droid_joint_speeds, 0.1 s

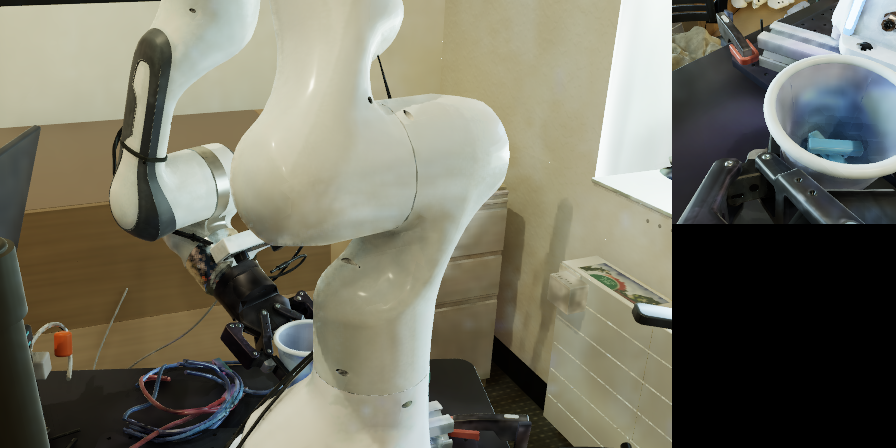R joints 119 28 1 -140 -14 108 -5, 193 59 66, -62 -61 -49, -71 70 2, 73. Camera -556 61 563, 93 -4 -37, -5 -100 0

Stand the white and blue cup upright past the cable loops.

[-0.01, 0.00, 0.01, 0.00, -0.01, 0.01, 0.01, 0.00]
